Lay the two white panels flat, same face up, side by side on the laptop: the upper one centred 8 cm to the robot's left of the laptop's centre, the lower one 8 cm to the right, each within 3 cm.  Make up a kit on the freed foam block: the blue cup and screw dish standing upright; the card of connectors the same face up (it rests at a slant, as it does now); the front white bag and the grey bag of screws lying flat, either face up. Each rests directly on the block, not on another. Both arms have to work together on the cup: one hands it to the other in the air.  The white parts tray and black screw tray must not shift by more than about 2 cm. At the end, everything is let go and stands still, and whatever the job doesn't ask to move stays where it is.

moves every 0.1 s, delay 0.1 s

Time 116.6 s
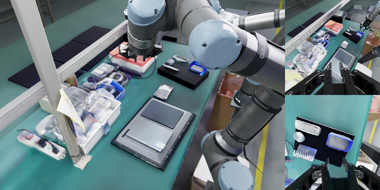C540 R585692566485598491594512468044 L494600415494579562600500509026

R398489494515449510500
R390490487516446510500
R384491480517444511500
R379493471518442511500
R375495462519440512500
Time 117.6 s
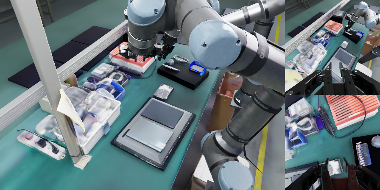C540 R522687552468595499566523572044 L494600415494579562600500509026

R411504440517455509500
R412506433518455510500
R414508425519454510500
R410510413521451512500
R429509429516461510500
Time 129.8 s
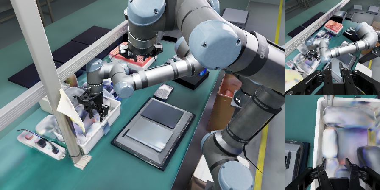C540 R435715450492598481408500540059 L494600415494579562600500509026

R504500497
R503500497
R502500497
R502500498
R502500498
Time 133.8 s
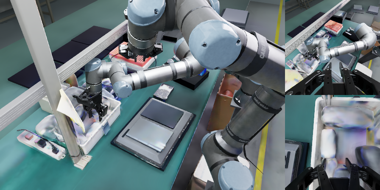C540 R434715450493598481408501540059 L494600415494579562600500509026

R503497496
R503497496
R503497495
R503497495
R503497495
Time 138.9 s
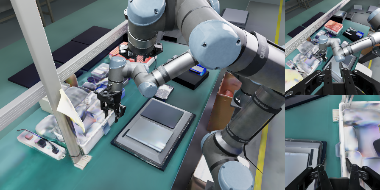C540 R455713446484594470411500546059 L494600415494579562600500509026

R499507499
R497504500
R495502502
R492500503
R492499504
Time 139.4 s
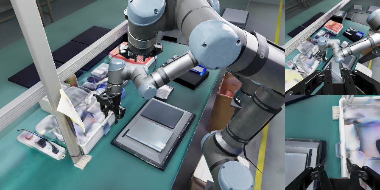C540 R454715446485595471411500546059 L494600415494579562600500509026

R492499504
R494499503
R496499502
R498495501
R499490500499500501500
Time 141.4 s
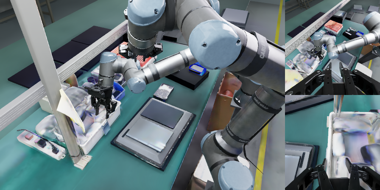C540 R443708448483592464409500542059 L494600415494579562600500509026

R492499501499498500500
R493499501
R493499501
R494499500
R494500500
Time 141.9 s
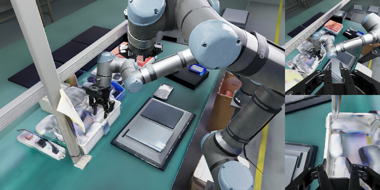C540 R440708449484592463409500541059 L494600415494579562600500509026

R495500500
R495500500500499501500
R496500500
R496499500
R496499500
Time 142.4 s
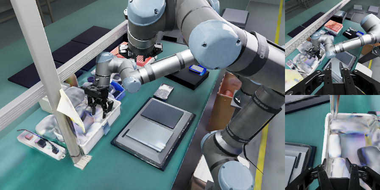C540 R439708449484592463408500540059 L494600415494579562600500509026

R496499500
R496499500
R496500500500499500500
R496500501
R496500501
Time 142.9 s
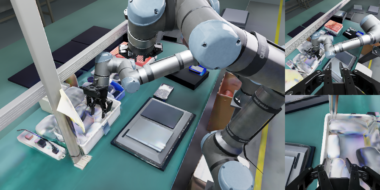C540 R437708449484592463408500539059 L494600415494579562600500509026

R497499500
R497499500
R498499500
hold
hold
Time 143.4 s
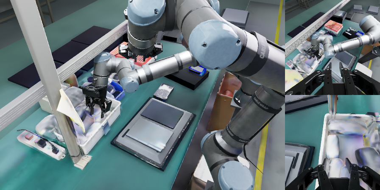C540 R436708449484592463408500539059 L494600415494579562600500509026

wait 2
R499503500503498499500
R497507500506497497500
R496512501511496496500
R495515500514495494500
R496517500514495494500
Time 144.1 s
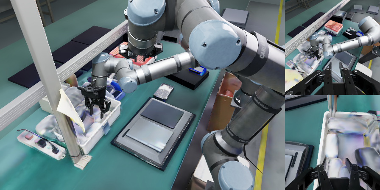C540 R436709450487593467407500537059 L494600415494579562600500509026

R497518500513496495500
R499518499512497495500
R500518499510498496500
R500516499508504497500
R501514500506509497500
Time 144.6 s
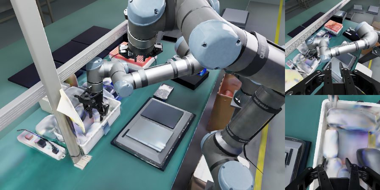C540 R435715450493598479406500534059 L494600415494579562600500509026

R501511500504514498500
R501508500503517499500
R502507501502514499500
R502505501501510500500
R501501500500505500500
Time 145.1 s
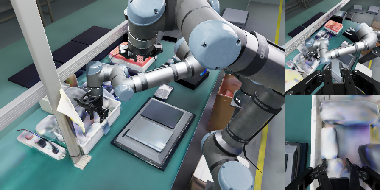C540 R435718450493599484411500545059 L494600415494579562600500509026

hold
R500499499500501500460
R500499499500501501460
R500499499500500501460
hold
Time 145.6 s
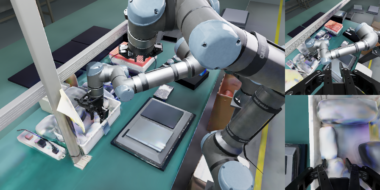C540 R435719450492599485413500549054 L494600415494579562600500509026

R500499499500500500460
R501500499500500500460
R500499500500500500460
R500500500500500500460
R500500500
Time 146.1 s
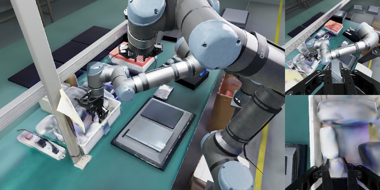C540 R435719450491598485413500549042 L494600415494579562600500509026

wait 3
R501496500
R503492499
R504486498501500501490
R505480498
R504477498504500507490
R503475499506500512490
R501474499509500518490
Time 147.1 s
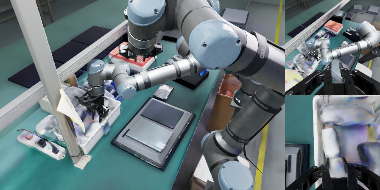C540 R436715450490598486413498549042 L494600415494579562600500509026

R500473500511500522490
R500470500513500524490
R500467500514500526490
R507462500513502526490
R513459499511504526490
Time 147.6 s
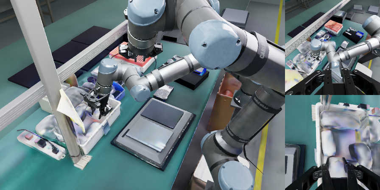C540 R436706450468595497416473547042 L494600415494579562600500509026

R524459498508507523490
R532460497505510520490
R527471497502509514490
R520480498501506509490
R512489499500504505490
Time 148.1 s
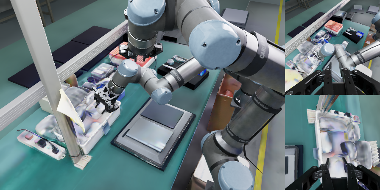C540 R442695449448585507428451549042 L494600415494579562600500509026

R506495500500502503490
R503498500
hold
hold
hold
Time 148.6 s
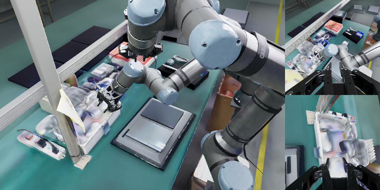C540 R445693449445583509431449551042 L494600415494579562600500509026

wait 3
R502499508499501499490
R509497530497507498490
R521494564494515496490
R540492604490525495490
R563490641485535493490
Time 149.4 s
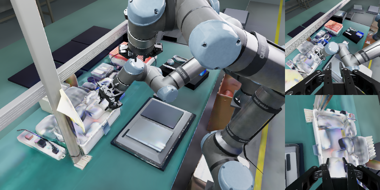C540 R447692455447584510433451555042 L494600415494579562600500509026

R556492620487530494490
R578494639485537494490
R562497602489528495490
R588500623486537494490
R571501593489529496490
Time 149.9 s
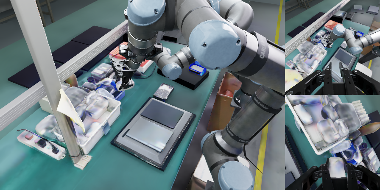C540 R464690493456589514453464581042 L494600415494579562600500509026

R602505615486538495490
R582504587489530496490
R614510604486539495490
R591508578489530496490
R622515589487539495490
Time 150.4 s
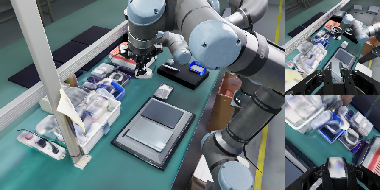C540 R490690524466593516483477596042 L494600415494579562600500509026

R596513566490531496490
R623519572487539496490
R595516552490530497490
R618522554488536496490
R631527550488539496490
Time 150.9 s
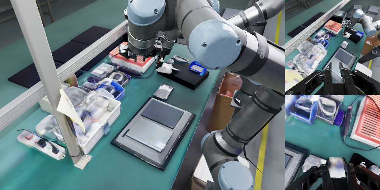C540 R522695546475596515518489598042 L494600415494579562600500509026

R607523538490532497490
R609526532490533497490
R597525523491529497490
R580521517493524497490
R556516511495517498490
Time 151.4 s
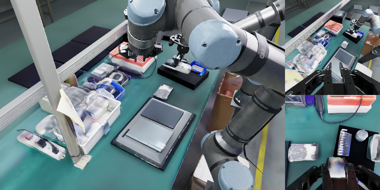C540 R555701558483598512550498587042 L494600415494579562600500509026

R535510506497511498490
R519506503499506499490
R510503501
R505502500
R503501500
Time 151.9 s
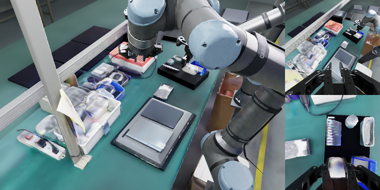C540 R566704560486598510559500580042 L494600415494579562600500509026

hold
hold
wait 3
R499503500
R499507500
R499512500
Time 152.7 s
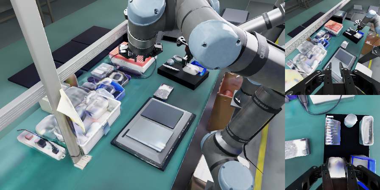C540 R566705560486598511560500580042 L494600415494579562600500509026

R499517500
R499520500
R500521500
R500522500
R500522500
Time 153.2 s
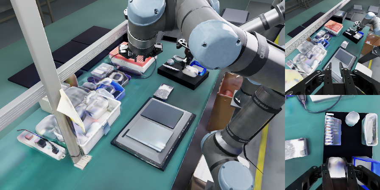C540 R566709560486598511560500580042 L494600415494579562600500509026

R500521500
R500519500
R500516500
R500513500
R500509500
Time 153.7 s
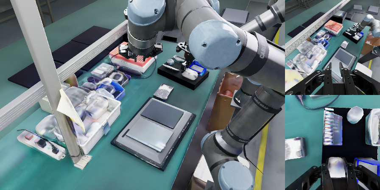C540 R566715560486598511560500580042 L494600415494579562600500509026

R500505500
R500502500500500500514
R500500500500500500514
R500498500500500500514
R500496500500500500514
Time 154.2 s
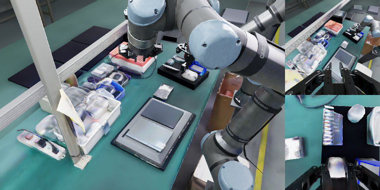C540 R566717560486598511560500580042 L494600415494579562600500509026

R500485500500500500514
R500475500
R503458497
R507445493
R515433486500500500510
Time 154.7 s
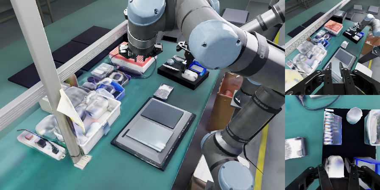C540 R567712560487599511560499580056 L494600415494579562600500509026

R522425481500500500510
R524428479500500500514
R525433479500500501514
R519451485500500501508
R513467490
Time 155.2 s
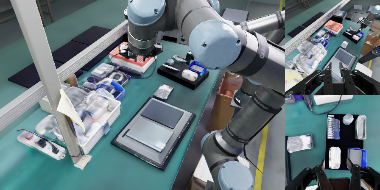C540 R572692555487599511560499580067 L494600415494579562600500509026

R507481495
R503490497
R501495499
R501497499
R500498500
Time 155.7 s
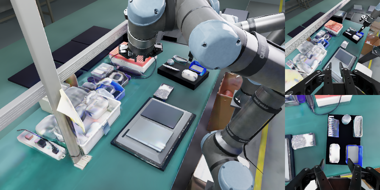C540 R575686553486598511560500580070 L494600415494579562600500509026

hold
hold
hold
hold
hold
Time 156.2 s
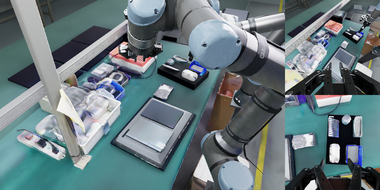C540 R575685553486598511560500580070 L494600415494579562600500509026

hold
hold
hold
hold
hold
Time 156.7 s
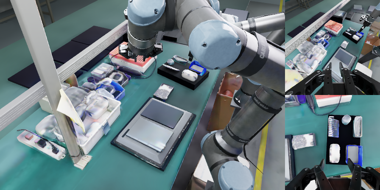C540 R574685553486598511560500580070 L494600415494579562600500509026

hold
hold
hold
hold
hold
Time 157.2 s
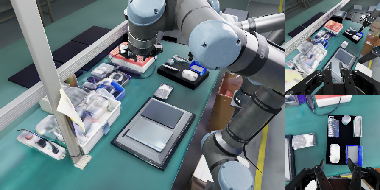C540 R574685553486598511560500580070 L494600415494579562600500509026

done
